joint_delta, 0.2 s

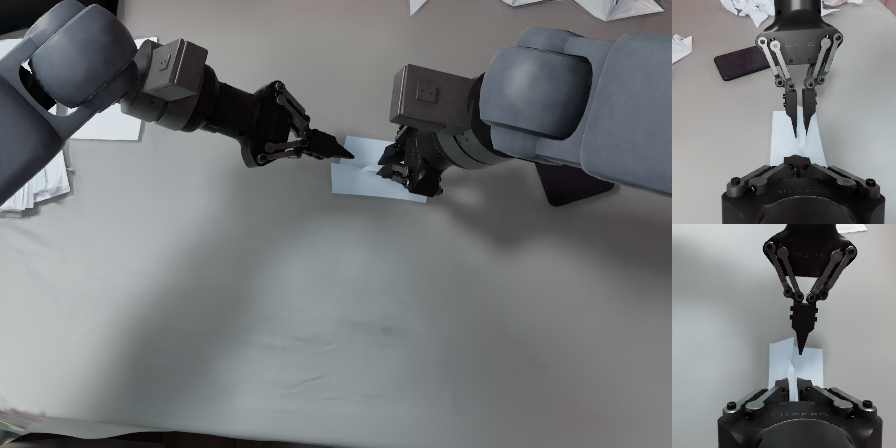R joints 28 48 -96 99 59 -13 -19, 408 -23 23, 4 57 -82, 100 -7 0, 9. L joints 14 -47 36 -86 -19 14 61, 422 17 27, -11 -69 -72, -99 16 0, 0. Camera 172 -190 852, 20 25 -95, 7 -97 -24

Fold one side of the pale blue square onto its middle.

R496504499492499504499498 L522528486449486528468500
